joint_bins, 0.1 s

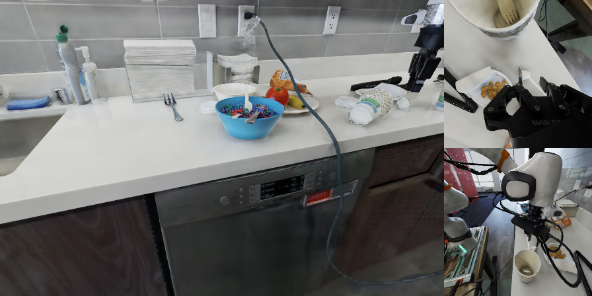R joints -44 2 19 -135 0 137 -59, 447 -214 75, -2 1 -100, -55 83 2, 48. Camera 197 662 248, 73 -46 -50, -54 -84 0

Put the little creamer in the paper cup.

128 130 128 128 128 130 127 139
